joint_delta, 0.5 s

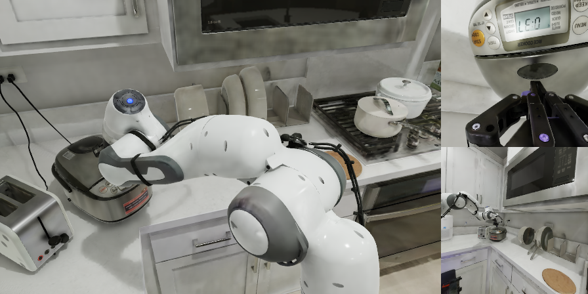R joints 13 13 15 -101 -15 152 14, 687 346 235, 58 24 -78, -38 92 0, 0. Camera -153 253 810, 78 -24 -58, -30 -95 0

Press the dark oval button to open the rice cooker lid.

R505512489459464563535499
